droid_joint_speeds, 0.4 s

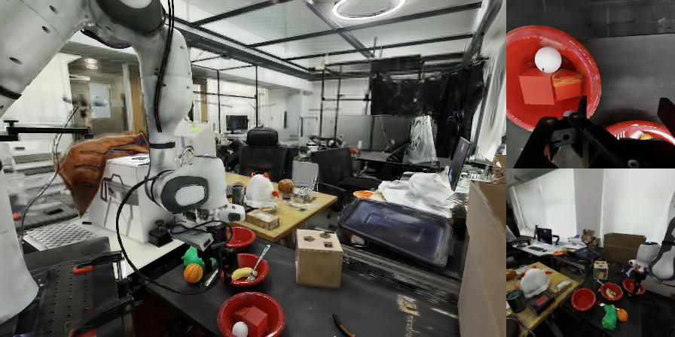R joints 9 37 -8 -142 1 182 -13, 439 -13 118, 3 -7 -100, -24 97 -7, 78. Camera 164 -563 564, 57 80 -21, 82 -58 1

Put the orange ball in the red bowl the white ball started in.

[0.57, 0.03, -0.18, 0.06, 0.02, -0.06, 0.20, 0.13]
